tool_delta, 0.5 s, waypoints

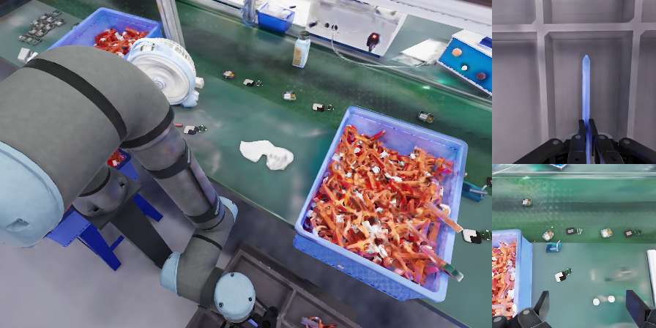R 630 289 143, 25 89 39, 85 -1 -53, 88. L -18 855 84, 0 100 0, -54 0 -84, 8. Camera 698, 0 82 57, 100 0 0

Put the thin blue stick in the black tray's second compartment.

L499501502500500500518
